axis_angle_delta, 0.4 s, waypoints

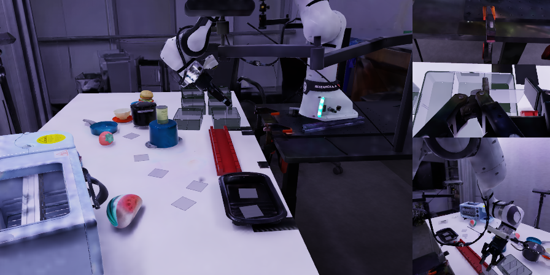R 348 -88 116, -75 -1 -66, -3 100 2, 48. Camera 500 1313 534, -4 -92 -38, -100 5 0

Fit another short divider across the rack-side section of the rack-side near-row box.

position: 0.3 0.1 -0.3; rotation: -0.40 0.92 0.01 2.3; gripper: 3.5
